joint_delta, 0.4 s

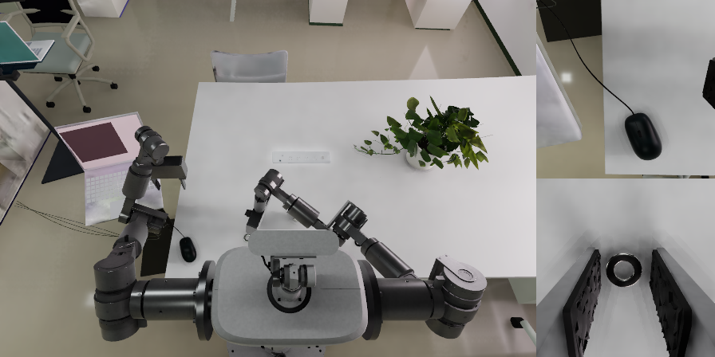R joints 152 -114 -138 -51 35 102 -14, 391 92 13, 3 9 -100, 94 -34 0, 26. L joints -132 -76 114 -113 -43 141 -48, 474 428 209, 0 1 -100, 3 -100 -1, 94. Camera -126 45 1249, 52 0 -85, 0 -100 0

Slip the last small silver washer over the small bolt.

R503502503493501508501474
